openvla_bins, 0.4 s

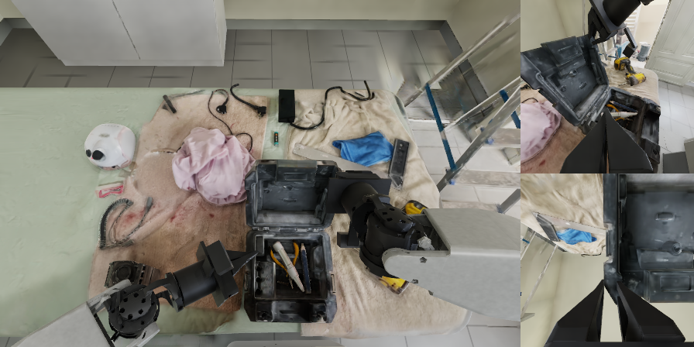R 166 6 515, 1 -38 93, -100 -2 1, 17. L -15 155 489, 83 -24 51, 48 78 -41, 0. Camera 678, 1 -46 -89

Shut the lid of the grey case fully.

127 156 108 133 127 127 40 128 128 128 128 128 128 0
